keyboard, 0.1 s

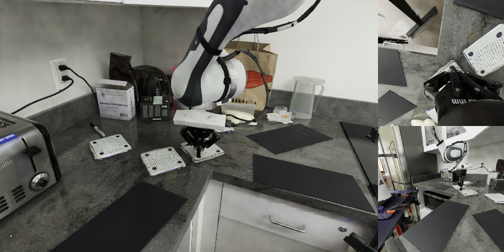R 45 411 606, 0 100 1, -98 0 22, 0. Camera 447, 1 46 89, 100 -3 0

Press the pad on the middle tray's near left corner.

> d2 r15 w3 i1 q1
